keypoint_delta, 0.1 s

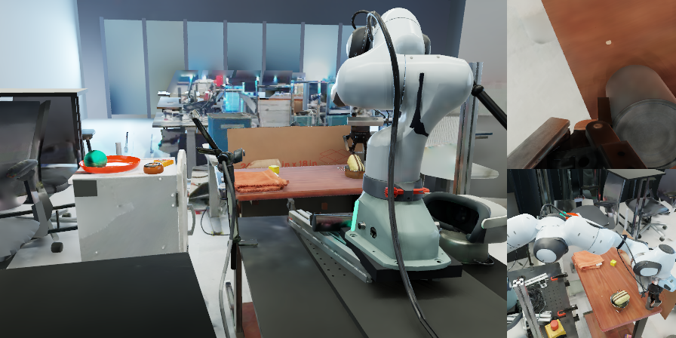R 439 333 1549, 1 100 -1, -98 1 18, 42. Camera 374, 0 24 97, 100 0 0

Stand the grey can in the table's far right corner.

R501499502464501508529499495
